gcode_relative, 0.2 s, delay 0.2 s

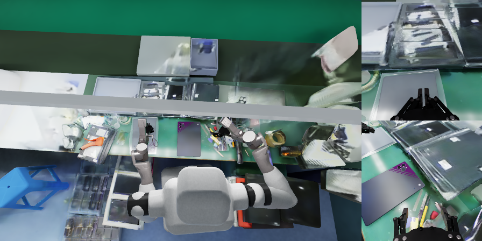R 380 -181 131, 49 54 -68, 75 -66 1, 70. L 456 254 74, 80 -7 -59, -9 -100 0, 4. Camera 59 50 1258, 33 -1 -95, -8 -100 -2

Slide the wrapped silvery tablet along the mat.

T1 G91 G1 X-2.0 Y4.7 Z-3.7 A-0.4 B0.7 C0.7 S70.2
T2 G91 G1 X-0.4 Y-2.2 Z-5.3 A0.1 B0.4 C0.3 S4.0
